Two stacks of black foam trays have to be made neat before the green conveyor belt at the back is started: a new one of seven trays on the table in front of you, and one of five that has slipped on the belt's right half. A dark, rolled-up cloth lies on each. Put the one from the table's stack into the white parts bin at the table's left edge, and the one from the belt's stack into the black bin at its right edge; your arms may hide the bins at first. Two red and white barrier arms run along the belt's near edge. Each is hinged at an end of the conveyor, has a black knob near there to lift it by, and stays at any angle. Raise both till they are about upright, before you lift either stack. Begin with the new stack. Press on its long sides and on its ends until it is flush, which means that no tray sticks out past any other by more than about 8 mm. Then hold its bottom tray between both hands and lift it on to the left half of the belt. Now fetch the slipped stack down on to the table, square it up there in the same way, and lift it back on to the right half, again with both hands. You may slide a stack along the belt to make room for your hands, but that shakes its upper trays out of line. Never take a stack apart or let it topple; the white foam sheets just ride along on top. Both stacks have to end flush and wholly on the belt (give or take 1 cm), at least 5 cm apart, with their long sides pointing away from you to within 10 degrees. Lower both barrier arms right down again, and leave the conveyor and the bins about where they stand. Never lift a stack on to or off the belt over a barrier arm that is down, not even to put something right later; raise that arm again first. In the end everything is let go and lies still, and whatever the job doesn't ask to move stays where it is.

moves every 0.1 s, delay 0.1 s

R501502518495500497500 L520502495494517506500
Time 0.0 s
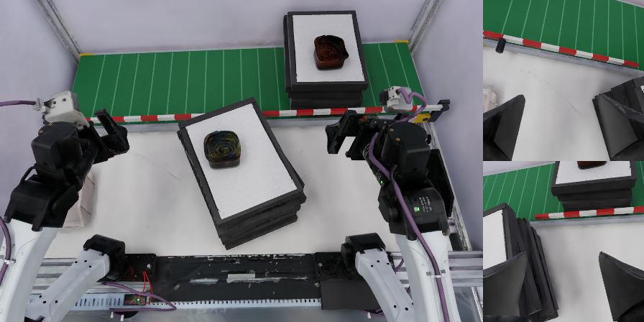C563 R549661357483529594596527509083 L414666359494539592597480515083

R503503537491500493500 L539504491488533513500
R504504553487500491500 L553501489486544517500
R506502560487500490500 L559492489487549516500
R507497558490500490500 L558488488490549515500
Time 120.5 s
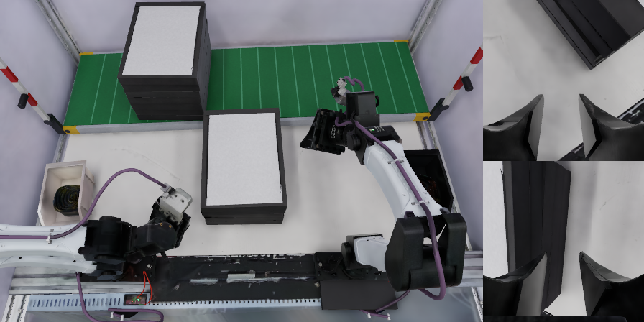C563 R534705368458571556588547507038 L452719327540560569584505447039

R497538465517504481500 L521505532487479476500
R492535470517503486500 L526507530487487479500
R489533474516504491500 L529508528487493482500
R490526485514504495500 L527509524490497486500
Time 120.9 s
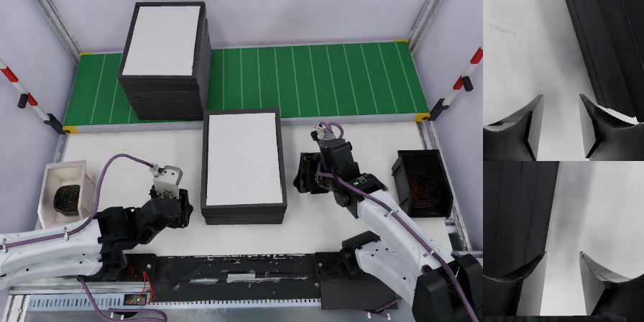C563 R530721350465572560594530518038 L452723338530563571595485474039

R491523491512505498500 L523510521493499489500
R493512500510506500500 L522505511497500493500
R491504503508507500500 L521499504501499495500
R489495505506507501500 L521495498502500497500
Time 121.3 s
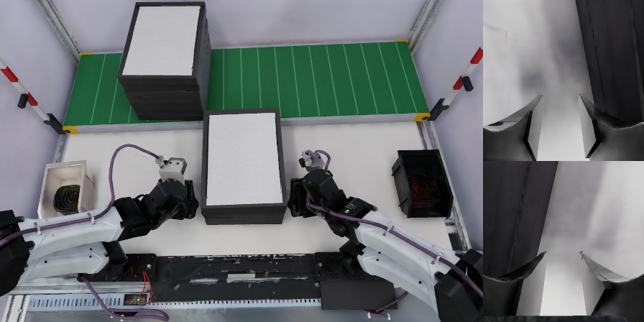C563 R526732341466572561594524523038 L454731342528571565596479482039

R489492505505506500500 L521492496502501498500
R490491506505505501500 L522487500503501497500
R488487508506503502500 L524482504504501495500
R475472512509499511500 L538467507506503485500
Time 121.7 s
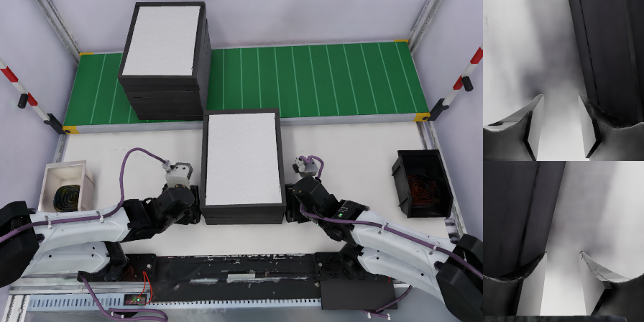C563 R524734338468573560595523523038 L457734339528573562596480481039

R461459514510495518500 L552453508508506476500
R455450515512493523500 L560444509509508471500
R447441517513491527500 L570433510510510466500
R451444516513491525500 L564438509510509470500
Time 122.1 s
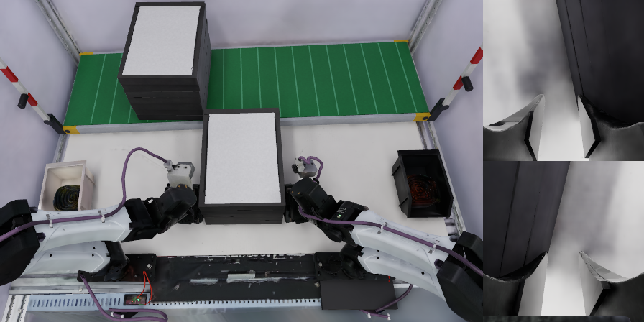C563 R522734338467572561594524522036 L459732339531572563595476481037

R454447516513492523500 L561442509509509472500
R458451515512493520500 L555446508508508475500
R462455515511494518500 L550451508508507478500
R486474511508497506500 L522472506506504492500
R509492507505500494500 L493493503504502507500
R516487515506502497500 L487488510504501504500
R522482522506504499500 L481484516504499501500
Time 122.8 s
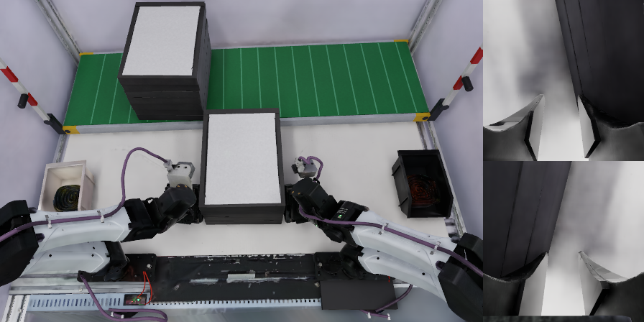C563 R523733338466572561594524524036 L459732339531572563595477480037

R518483521505504500500 L486484515504500500500
R509486513505500500500 L492490508503502500500
R500490505503497499500 L498499498501505503500
R498490505504497499500 L499502496500504504500
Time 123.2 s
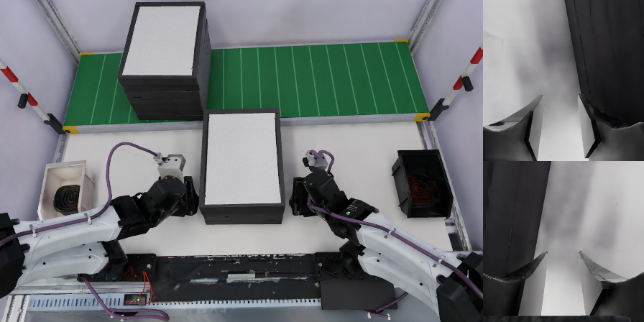C563 R528731342469570564595525519036 L455728344530569566595475483038

R499490506504498499500 L499501498500503504500
R499490507504499499500 L499501498500503503500
R499490507504500499500 L500500499501503502500
R499491506503501500500
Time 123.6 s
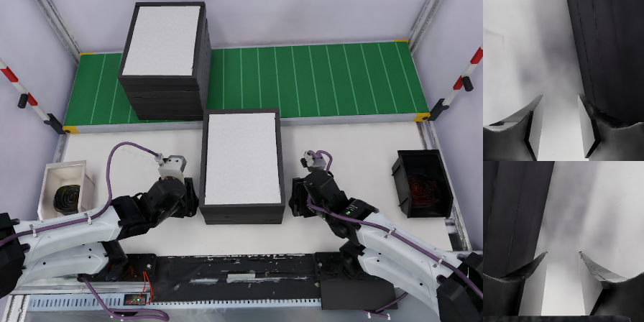C563 R527731342468570563595524522036 L455728343530570565595477481038

R500495504
R503499502
R503500501
R502500501
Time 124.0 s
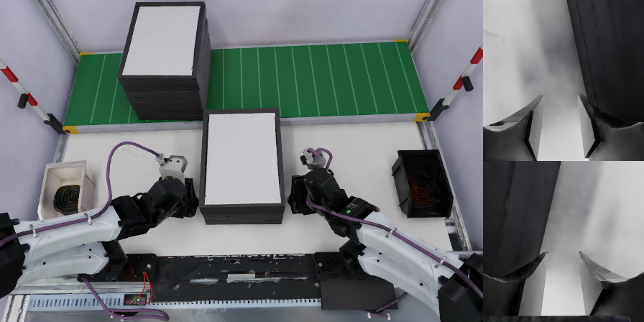C563 R527729343467569565594524522036 L455728343530570565595478480038

hold
hold
hold
hold
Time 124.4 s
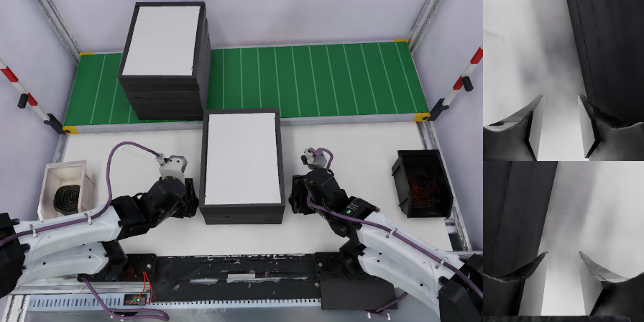C563 R528729343469569565595523522036 L455728343530570565595478479038

hold
R492488534510497503500 L510489531508503496500
R483475567520494506500 L518479561516507493500
R485476588522494506500 L515480583518506494500
R485478592521493505500 L513480590519505496500
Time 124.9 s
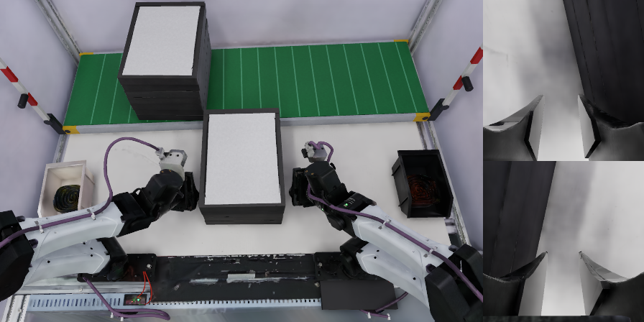C563 R528729352471567568596521520036 L454728351531567568595478479038

R486477586521493505500 L515476588519505496500
R487474583521494505500 L516470588520504494500
R488479575519494504500 L513475583518503495500
R492487567515495503500 L509482576515503497500
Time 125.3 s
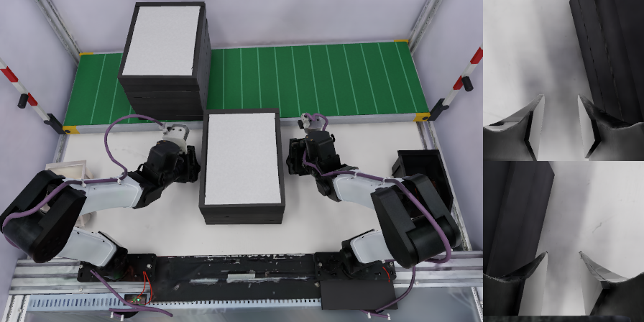C563 R528729376471560574596519522036 L454730373529561573596482477038

R494494556512496502500 L506489565512502498500
R496497548510497502500 L504492558510501498500
R490498532507497502500 L510493542508500498500
R485498519504497502500 L515494529505500498500
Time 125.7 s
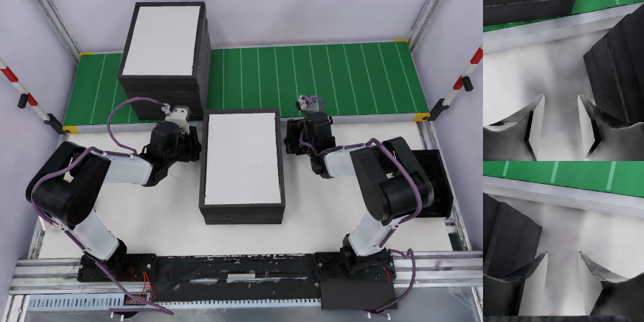C563 R527731393472556578596518522036 L454731390529557577596483477038

R480495509503496502500 L520490520504501497500
R478493505503495503500 L522487516504502497500
R467489498503489507500 L535479510506508492500
R458485493504484510500 L545474504506513487500
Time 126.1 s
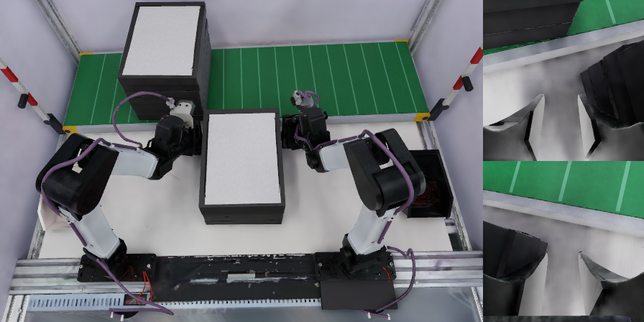C563 R524731396470554578595518524036 L456731394530556577596483476038

R453482491504482513500 L551471501507515485500
R444478489505478515500 L556466501507517483500
R446479489505479514500 L553468502507516484500
R449480490504480513500 L551469502507515485500
